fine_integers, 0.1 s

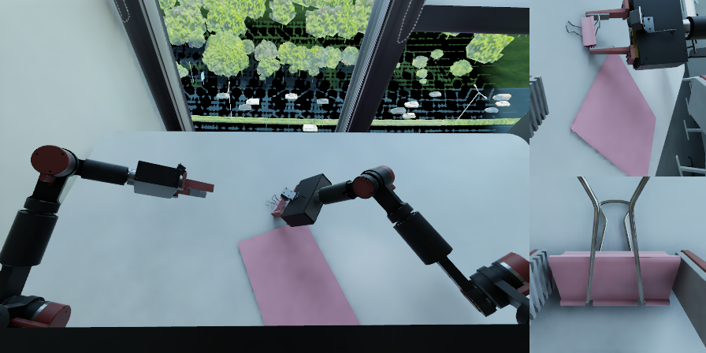R 509 -53 17, 30 56 -77, 88 -47 -1, 58. L 473 150 155, 7 -90 -43, -34 -43 84, 70. Base. Head 0 52. Camera 109 3 684, 61 -1 -79, -1 -100 1
50934,-5253,1732,-22892,-13651,-8183,5756,47284,15037,15517,20083,-3079,2932,7000,0,0,0,0,9067

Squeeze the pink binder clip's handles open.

51063,-5140,1598,-22892,-13651,-8183,3805,47276,15033,15514,20096,-3065,2918,7000,-4,-8,-2,-1,9049
